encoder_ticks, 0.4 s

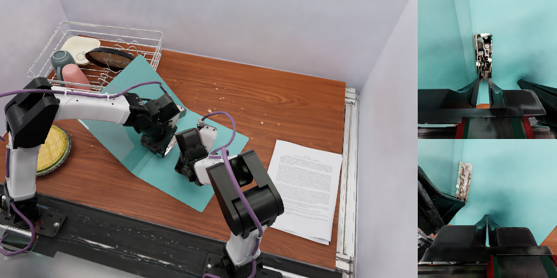R joints 41 91 37 6 6 42, 271 -67 19, 57 35 -74, 5 -92 -39, 0. L joints -44 115 79 -35 -9 -26, 303 25 18, 32 -10 -94, -29 -96 1, 21. Camera -241 -282 945, 56 15 -82, 26 -97 0
2511,3079,2468,2113,2121,2531,0,1546,3360,2949,1645,1944,1750,21

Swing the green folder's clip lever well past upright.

2509,3089,2470,2084,2119,2530,0,1546,3356,2949,1639,1938,1751,9
